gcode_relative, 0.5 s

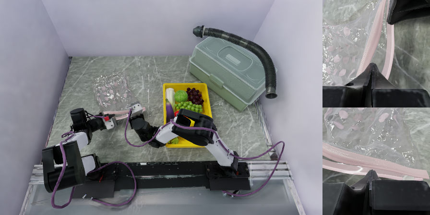R 288 152 41, 87 46 -20, 47 -88 -1, 0. L 269 242 66, 61 -72 -34, -73 -34 -59, 1. Camera -206 22 942, 51 -2 -86, -2 -100 1

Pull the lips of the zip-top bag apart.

T1 G91 G1 X1.4 Y0.6 Z-24.6 A0.4 B-0.1 C0.1 S0.0
T2 G91 G1 X-0.7 Y0.1 Z-1.4 A-0.1 B0.7 C0.2 S0.0
